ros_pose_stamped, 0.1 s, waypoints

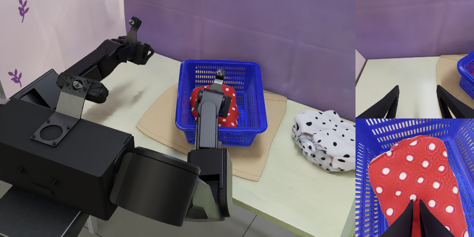R 741 -84 62, 67 18 -72, 16 -98 -10, 9. L 810 192 162, 88 -15 -46, -17 -98 0, 55. Base. Camera -348 -442 1027, 68 30 -66, 41 -91 0
right_pose: {position: {x: 0.7407, y: -0.0841, z: 0.0619}, orientation: {x: -0.926, y: -0.057, z: -0.365, w: 0.076}}
right_gripper: {position: 0.0087}
left_pose: {position: {x: 0.8099, y: 0.1919, z: 0.1619}, orientation: {x: 0.850, y: -0.073, z: 0.520, w: 0.046}}
left_gripper: {position: 0.0545}
base: {forward: 0.0000, left: 0.0000, turn_left: 0.000}

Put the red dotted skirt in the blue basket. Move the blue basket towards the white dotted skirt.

right_pose: {position: {x: 0.7406, y: -0.0840, z: 0.0579}, orientation: {x: -0.927, y: -0.058, z: -0.364, w: 0.075}}
right_gripper: {position: 0.0004}
left_pose: {position: {x: 0.8106, y: 0.1925, z: 0.1622}, orientation: {x: 0.852, y: -0.072, z: 0.517, w: 0.047}}
left_gripper: {position: 0.0557}
